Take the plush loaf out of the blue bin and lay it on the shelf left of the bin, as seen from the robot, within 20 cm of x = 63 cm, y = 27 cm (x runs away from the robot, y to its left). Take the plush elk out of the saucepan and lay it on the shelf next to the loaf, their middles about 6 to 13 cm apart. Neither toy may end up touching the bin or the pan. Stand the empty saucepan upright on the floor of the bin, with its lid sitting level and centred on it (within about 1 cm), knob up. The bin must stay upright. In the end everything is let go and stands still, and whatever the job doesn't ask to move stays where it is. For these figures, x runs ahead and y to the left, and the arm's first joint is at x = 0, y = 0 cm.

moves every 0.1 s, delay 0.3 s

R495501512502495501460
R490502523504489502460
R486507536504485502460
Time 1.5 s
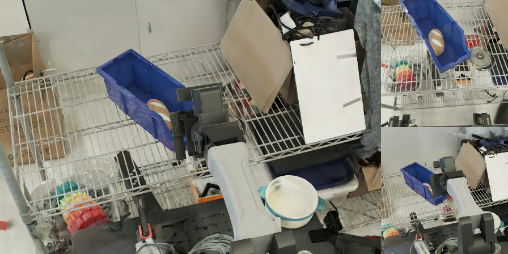C547 R505714434482568571597501523073

R486514543503483502467
R487515541503484502489
R488516540503483502500
R489515540503483502506
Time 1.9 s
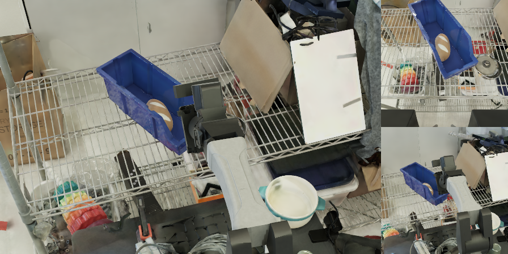C547 R503715440475566571595502531013

R490515541503483502505
R491519540501484502505
R491522539500483502505
R491521536500484502505
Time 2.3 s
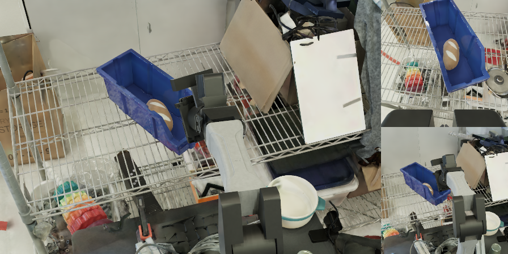C547 R500721453464565567589504544001

R492524535499484502505
R492525535498484502505
R493525533498485502505
R494528531497487502505
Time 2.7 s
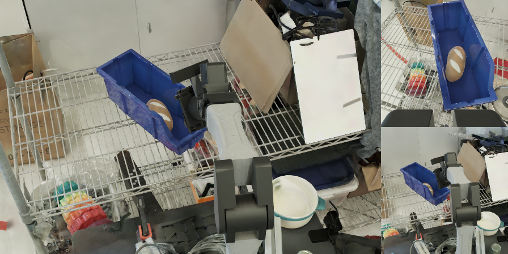C547 R498727465454565561582506557001

R495531528495489502505
R495530527495490501505
R497525515494493501505
R496523509494494501505
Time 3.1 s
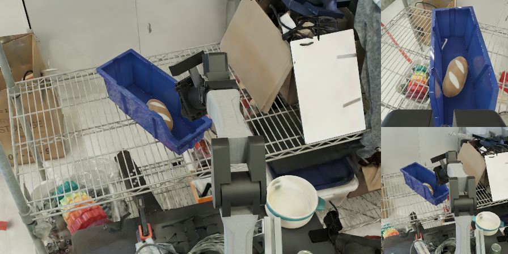C547 R496732479445562556574506567001

R495521506494495501505
R494520510495495501505
R494523508495496500505
R495524504494496500505
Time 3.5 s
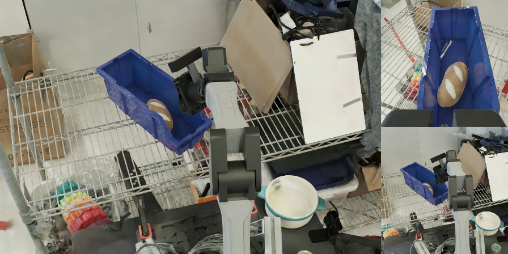C547 R494736487441562552570507572001

R495523500494497500505
R495521500494497500505
R494520500494497500505
R494520501495498501505
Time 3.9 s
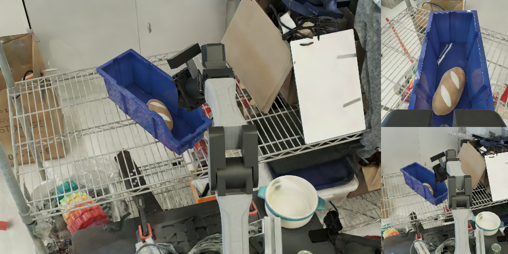C547 R494737492440561551568506573001

R493521500494498501505
R493521498494498501505
R494520498494498500505
R495519495494498500505
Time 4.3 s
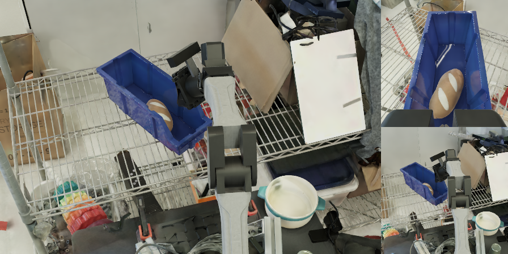C547 R493738494439561551567506574001

R495517494494498500505
R496517493494498500505
R496517494495499500505
R496516494495499500505
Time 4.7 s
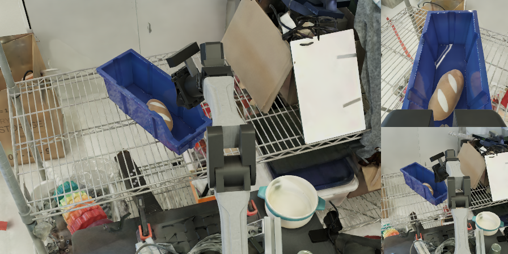C547 R493739495439561550567506574001

R497513495496499500505
R499509496497499500505
R501505497498500500505
R501502499500500500505
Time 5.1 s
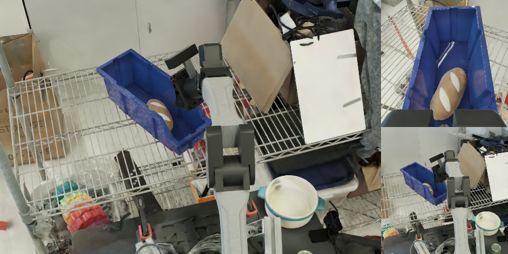C547 R492742494438563548566508575001

R501500500500500500505
R501500500500500500505
R501499501501500500505
R501499501501500500505
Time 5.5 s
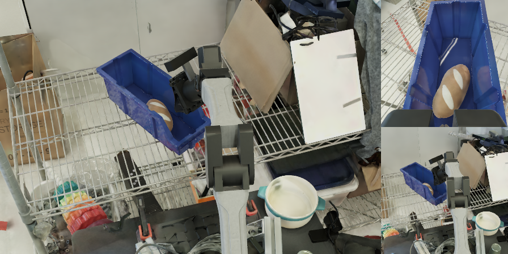C547 R491744493438564546566510575001

R490499503502495505505
R479498507504490510505
R468503510505486514505
R461507514505484516505
R458511517505484515505
R458513519505484513505
R470504514505489509505
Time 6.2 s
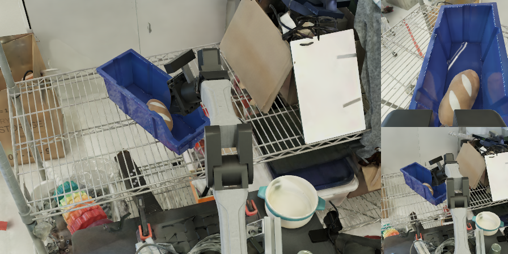C547 R487746494429558540558516580001

R480509508504493504505
R487516503501496500505
R492520506502497499505
R494527505502498499505
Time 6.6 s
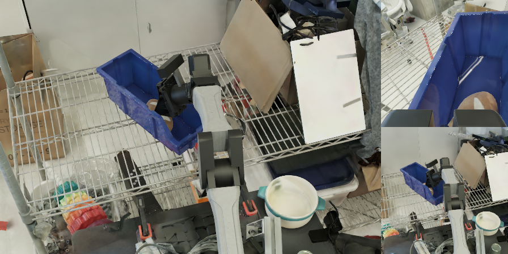C547 R476754499418548532545519587001

R496527500500499499505
R497522501501500499505
R503510507505505498505
R511505511507511497505
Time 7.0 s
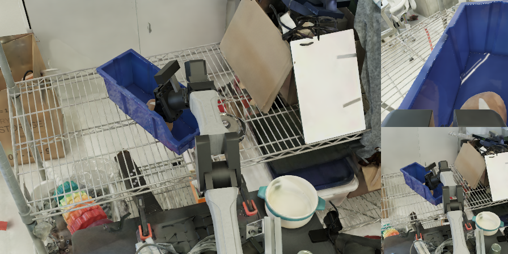C547 R474760499417548529543519588001

R515503511507516495505
R518502511506519494505
R519503510504520493505
R519505508503519493505
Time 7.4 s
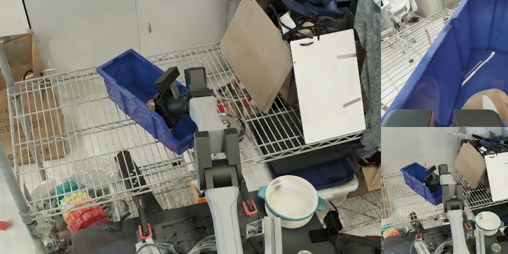C547 R473763499417546532543516589001

R516498504499516493505
R513489501497512494505
R512479504497511492505
R513468507498511491505
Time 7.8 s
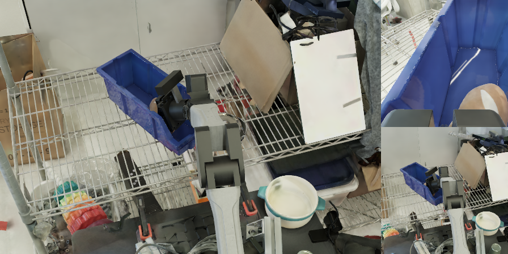C547 R477764500424547544555510583001

R512461516501512489505
R511456525505513487505
R509463528506514485505
R509479526504514484505
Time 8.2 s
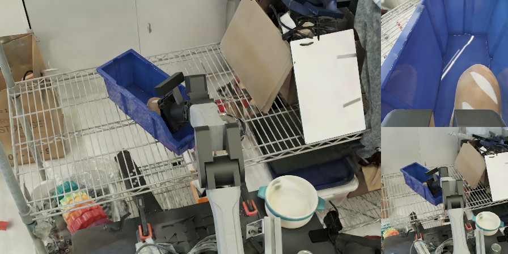C547 R480766499432556547562511577001

R509502520500513486505
R509522514496512487505
R510536505494509490505
R508536501494507493505
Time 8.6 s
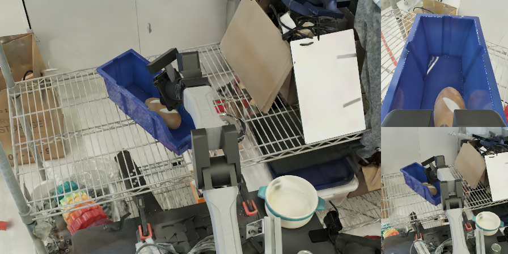C547 R481750509444557560570495571001

R507522499497505496505
R505511500499503497505
R509509495498502499505
R513506490497501501505
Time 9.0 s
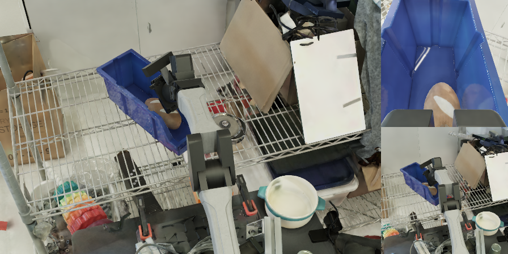C547 R482758512452563561574492567001

R517506483495500501505
R518507477493499502505
R521507474492499502505
R522507473491499502505
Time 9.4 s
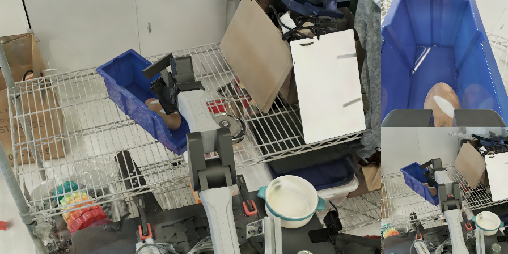C547 R482759511451561562574491567001

R522508473491500502505
R521509474491500501505
R519503472488501499505
R518498471486501496505
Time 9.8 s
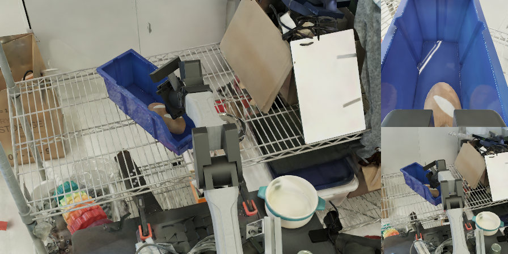C547 R485759506446561558572496570001

R521490465483502492505
R525482460481502488505
R523477469486502488505
R520470480492502489505
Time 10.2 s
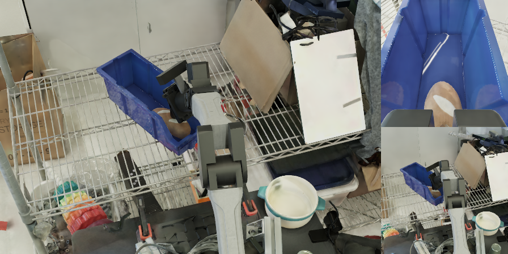C547 R488758501445564554570501571001

R515472490498502493505
R511475497501502495505
R509480499502502497505
R508479502503502497505
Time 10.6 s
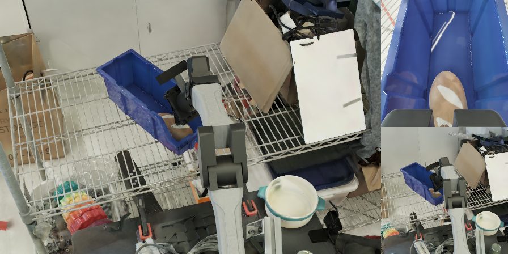C547 R492756492451575543570505571001

R507478504504502498505
R507477505505502498505
R506479506505502499505
R504482505504502499505
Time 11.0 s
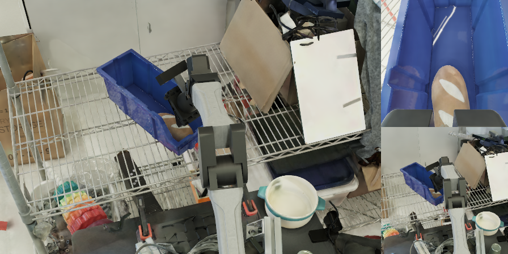C547 R493756490452578541570506571001

R503486504503501500505
R501493502502501500505
R500501499500500500505
R499505498498500500505
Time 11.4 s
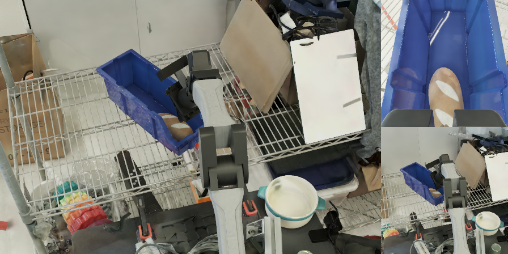C547 R494751492454577544571502570001

R499507498498500500505
R499508498498500500505
R499507499498500500505
R499507499498500500505
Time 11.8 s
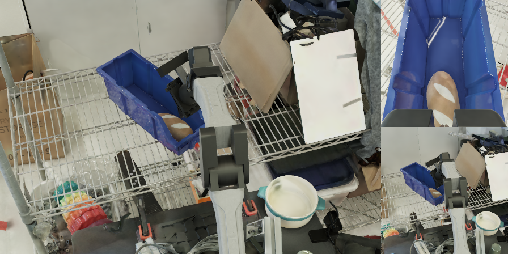C547 R495749492454576546572501570001

R499507499499500500505
R499506499499500500505
R499506499499500500505
R503514494494501495540
R507521490489501491540
R505528494488501489533
R503533498489501489512
R500534497491500491500
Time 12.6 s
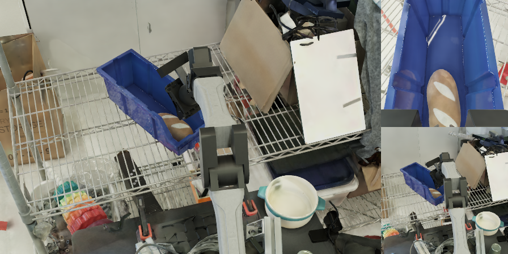C547 R495749492456578545572501569025

R496531495493499494500
R496523495496499496500
R498516499
R498515500
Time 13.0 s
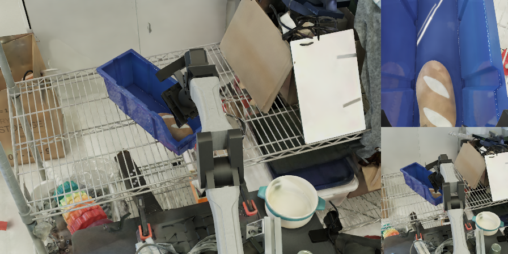C547 R497757493464585539574500567046

R498513502
R497511503
R497509504
R498510503501499500500
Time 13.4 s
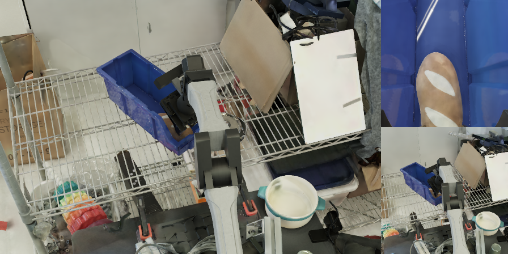C547 R497763491466587535574502567046

R499508502
R499506502
R498506502
R498506501
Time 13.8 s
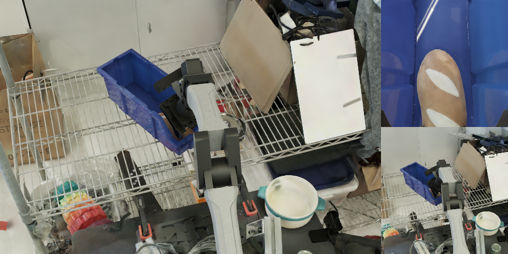C547 R497765491466587535574502568046

R498505502
R498505501
R498504501
R499504501
R499503500
R500503500
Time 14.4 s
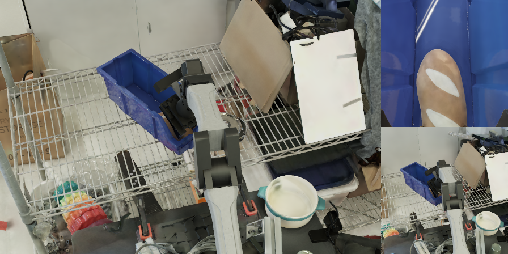C547 R496766492466587536573501568047

R500503499
R500502499
R500502499
R500502499
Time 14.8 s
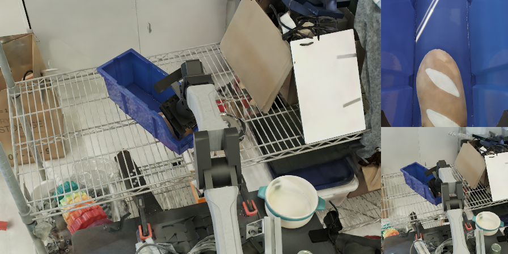C547 R496766492465587536573501568047

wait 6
R500501499499500500460
R499501499499500500460
R500501499500500499460
R500501499500500499460
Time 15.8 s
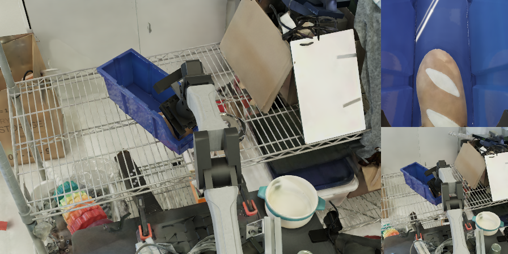C547 R496766492465586536573501568045

R500501499500500499460
hold
hold
hold
